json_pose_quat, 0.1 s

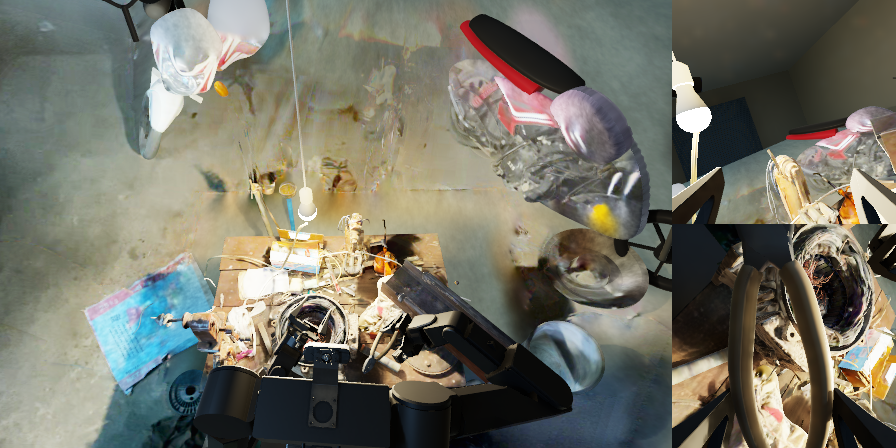R 242 -167 305, 5 65 -76, 59 59 55, 59. L 314 49 339, 78 -47 40, -35 -87 -34, 78. Camera -107 -27 1446, 54 3 -84, 7 -100 1
{"right": {"position": [0.242, -0.167, 0.305], "rotation": [0.086, -0.298, -0.888, -0.339], "gripper": 0.059}, "left": {"position": [0.314, 0.049, 0.339], "rotation": [0.069, 0.490, -0.244, 0.834], "gripper": 0.078}}

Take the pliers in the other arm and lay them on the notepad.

{"right": {"position": [0.252, -0.148, 0.329], "rotation": [0.153, -0.266, -0.883, -0.356], "gripper": 0.049}, "left": {"position": [0.294, 0.030, 0.343], "rotation": [0.085, 0.450, -0.275, 0.846]}}
